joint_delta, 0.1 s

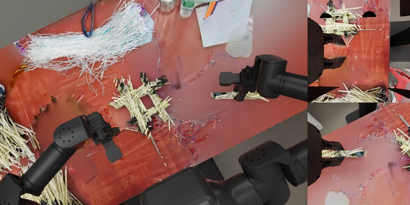R joints -25 -97 58 -121 -35 46 43, 243 -453 79, -14 7 -99, 87 -47 -16, 25. L joints -69 47 -86 -110 -23 -24 -86, 334 130 135, 0 0 -100, 0 100 0, 50. Camera 201 -15 1264, 15 -8 -99, -46 -89 0

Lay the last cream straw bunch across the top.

R499500500499500500500475 L499502501500501498500501
